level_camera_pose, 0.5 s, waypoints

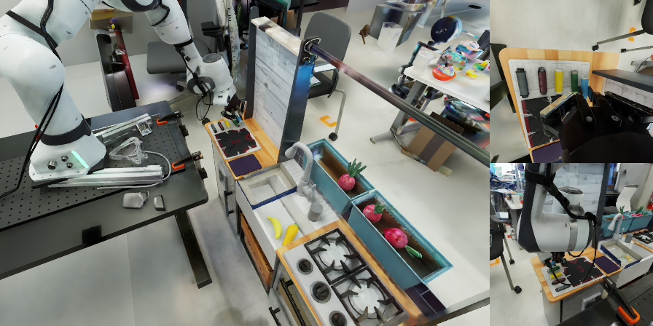R -30 770 994, 29 95 13, 84 -31 43, 16. Camera 811, 0 74 68, 100 0 0
R493693499529595513584469543016

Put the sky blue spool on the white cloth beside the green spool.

R496698500531594514584466543000
